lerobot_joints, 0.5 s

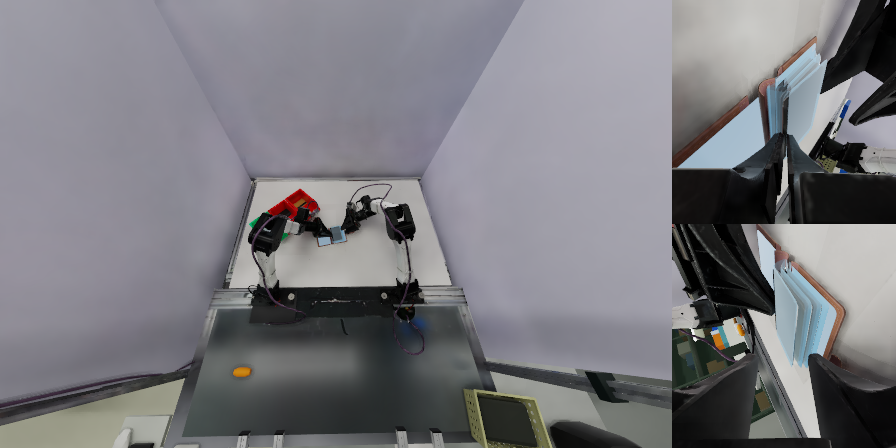R joints 16 135 93 -42 -64 8, 350 -40 43, -21 88 -43, 9 -42 -90, 44. L joints -19 117 55 13 48 -51, 332 39 23, 17 -84 -51, 14 -49 86, 4. Camera -162 13 954, 51 -1 -86, -1 -100 0
{"right_j1.pos": 15.8, "right_j2.pos": 134.6, "right_j3.pos": 93.2, "right_j4.pos": -42.1, "right_j5.pos": -64.1, "right_j6.pos": 7.7, "right_grip.pos": 51, "left_j1.pos": -19.4, "left_j2.pos": 117.3, "left_j3.pos": 54.5, "left_j4.pos": 13.4, "left_j5.pos": 47.9, "left_j6.pos": -51.3, "left_grip.pos": 5}

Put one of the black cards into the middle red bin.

{"right_j1.pos": 16.0, "right_j2.pos": 134.1, "right_j3.pos": 93.4, "right_j4.pos": -42.1, "right_j5.pos": -65.0, "right_j6.pos": 8.4, "right_grip.pos": 52, "left_j1.pos": -18.8, "left_j2.pos": 118.3, "left_j3.pos": 52.8, "left_j4.pos": 19.8, "left_j5.pos": 51.7, "left_j6.pos": -53.5, "left_grip.pos": 0}
